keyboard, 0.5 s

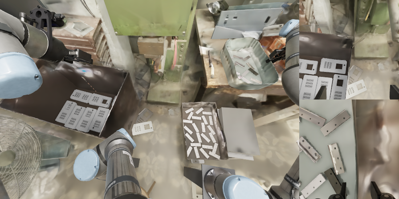R 765 668 604, -23 97 12, 97 23 -1, 38. L -308 330 361, 8 87 48, 99 0 -15, 88. Camera 760, -8 88 46, 100 9 0

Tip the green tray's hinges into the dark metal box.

R> a2 f5 w1 x38
